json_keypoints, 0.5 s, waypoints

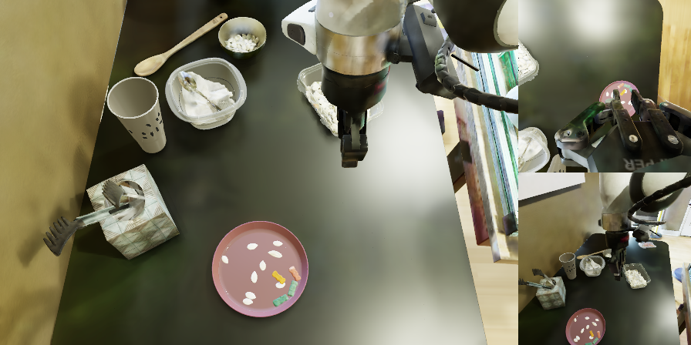R 434 243 307, -14 19 -97, -1 98 20, 25. Camera 537 537 817, 4 -45 -89, -100 -8 0
{"arm": {"points": [451.0, 219.9, 423.8, 434.7, 221.1, 302.9, 434.3, 265.1, 311.6]}}

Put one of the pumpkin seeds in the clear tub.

{"arm": {"points": [560.3, 284.3, 247.8, 560.1, 271.0, 126.5, 547.9, 314.1, 130.1]}}
